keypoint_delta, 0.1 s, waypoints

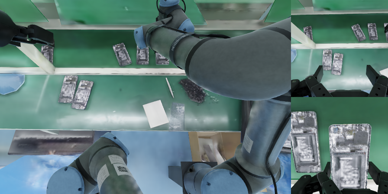R 91 700 575, 0 100 0, 100 0 -2, 75. L -303 331 303, -1 88 47, 100 2 -1, 88. Camera 749, 0 92 39, 100 1 0

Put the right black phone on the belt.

R526524531539500499460500501
